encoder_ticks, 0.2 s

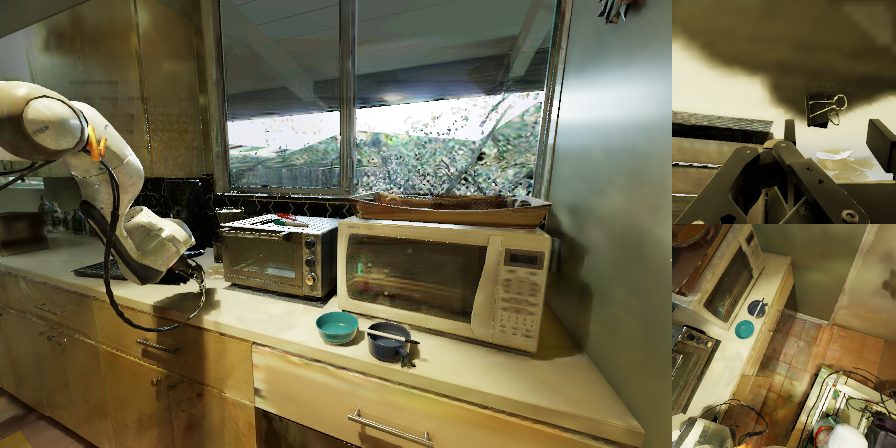R joints 3 13 16 -128 -77 178 72, 579 290 67, 57 22 -79, -36 93 0, 56. Camera 33 -602 431, 86 49 -17, 49 -87 0
2085,2193,2229,592,1170,4073,2867,56

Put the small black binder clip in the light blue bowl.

2117,2280,2207,678,1100,4059,2938,56
